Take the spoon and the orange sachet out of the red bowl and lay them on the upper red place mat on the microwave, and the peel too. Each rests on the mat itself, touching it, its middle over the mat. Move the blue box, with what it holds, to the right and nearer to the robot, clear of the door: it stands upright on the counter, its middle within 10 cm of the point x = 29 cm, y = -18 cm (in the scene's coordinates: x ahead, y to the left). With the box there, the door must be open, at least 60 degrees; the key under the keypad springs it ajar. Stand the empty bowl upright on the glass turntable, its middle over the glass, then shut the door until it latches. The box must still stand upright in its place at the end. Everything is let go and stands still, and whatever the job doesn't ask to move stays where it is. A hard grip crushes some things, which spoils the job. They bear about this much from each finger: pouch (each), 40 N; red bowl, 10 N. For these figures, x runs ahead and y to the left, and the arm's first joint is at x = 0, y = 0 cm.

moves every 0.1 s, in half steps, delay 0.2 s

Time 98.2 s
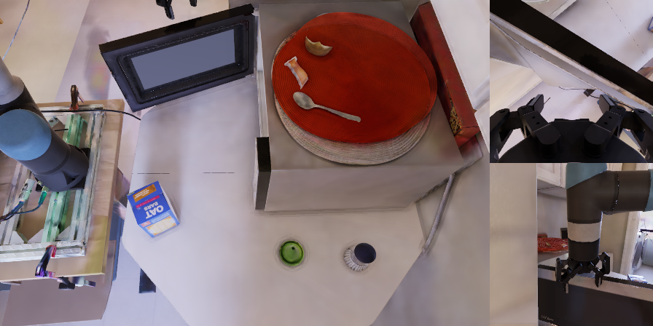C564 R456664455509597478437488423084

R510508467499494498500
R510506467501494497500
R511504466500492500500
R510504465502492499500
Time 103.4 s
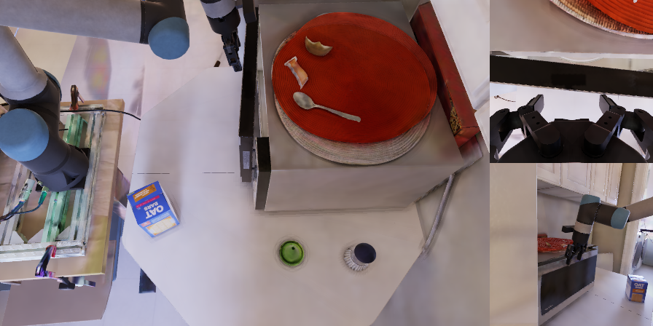C564 R498665412524597499505497400084

R511500498
R509500496
R509498499502498499500
R508500497
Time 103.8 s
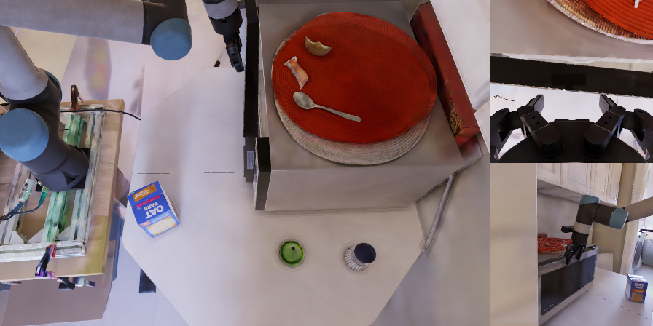C564 R499666412524597499507497400084

R508500497
R508502497500498500500
R508500497
R508500497
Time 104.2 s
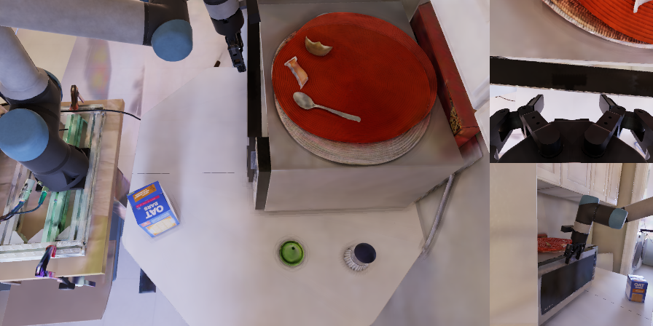C564 R500665411524597500508498400084

R508500497500498500500
R511500498
R511498498500496500500
R511498498
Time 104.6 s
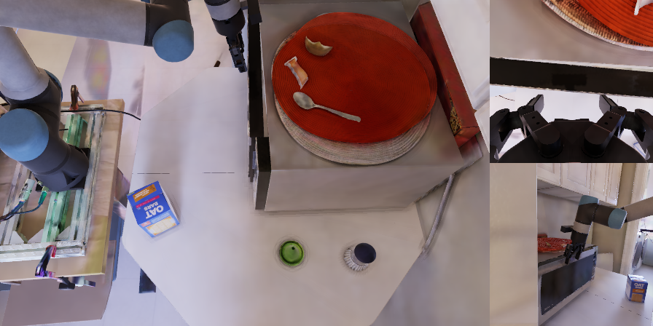C564 R501666411524597500509498400084

R509496499
R507496500
R507496500
R507496500
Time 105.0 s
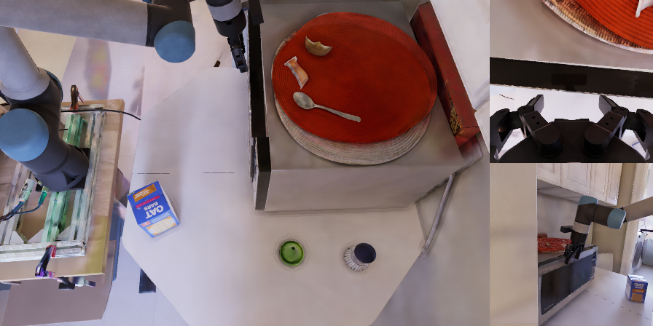C564 R501666411523597501511498401084

R507496500
R507496500
R507498500
R507498500
R507496500
R509496499
R510496501
R512498499
R512496499
R510498501
R510496501
R509498499
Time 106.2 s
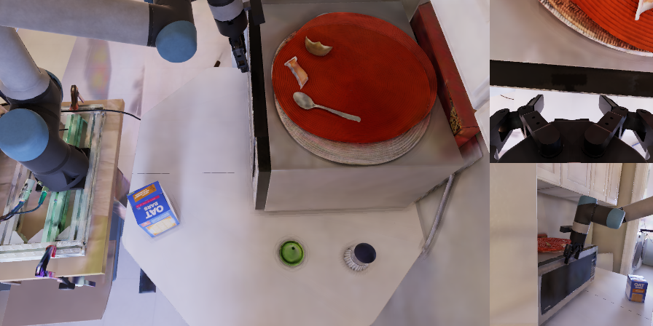C564 R502666411523597501511498401084

R509498499
R510498501
R510496501
R500500500
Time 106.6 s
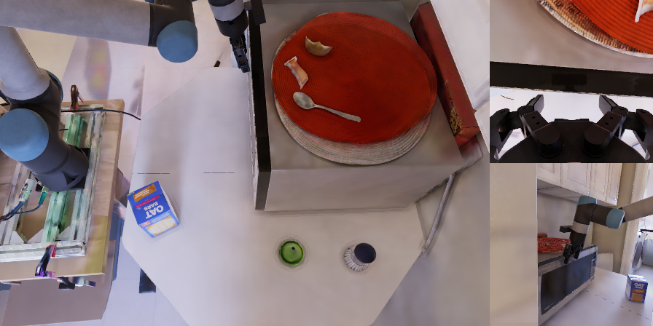C564 R503666411523597501511498401084

R500500500500500500500
R500500500
R503496501
R487486499
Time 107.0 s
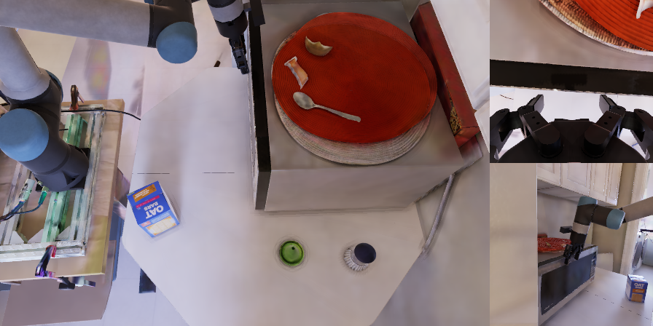C564 R502666411523597500511498401084

R473476499
R446456498
R427442498
R414432497
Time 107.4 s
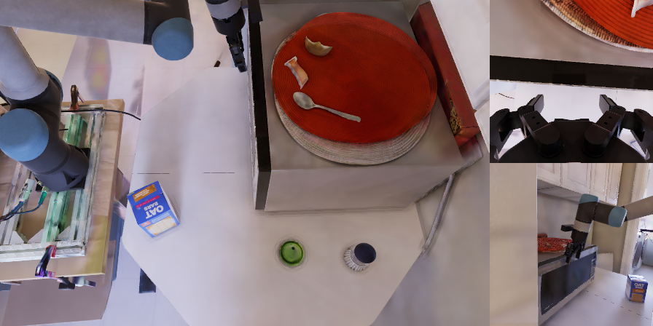C564 R499664411523597500511498401084

R414430497
R446456498
R474482498
R497502499
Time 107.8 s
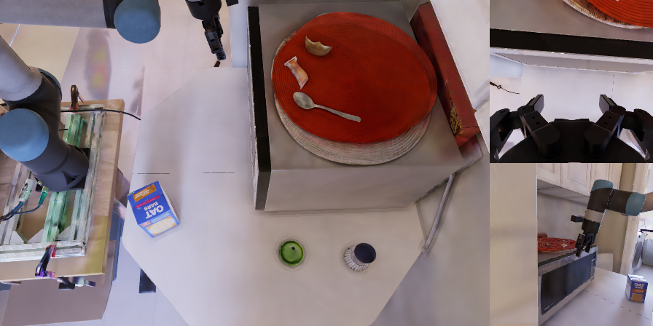C564 R486652410523597500511498401084

hold
hold
hold
hold
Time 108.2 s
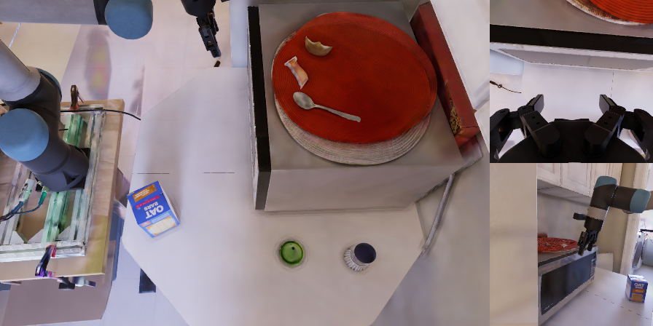C564 R484651410523597500511498401084

hold
hold
hold
hold
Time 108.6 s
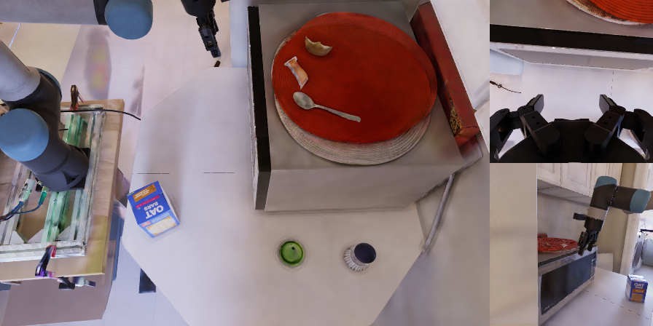C564 R484651410523597500511498401084

hold
hold
hold
hold
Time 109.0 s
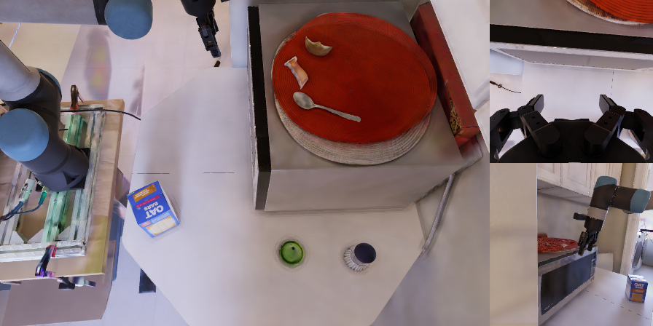C564 R484651410523597500511498401084

done
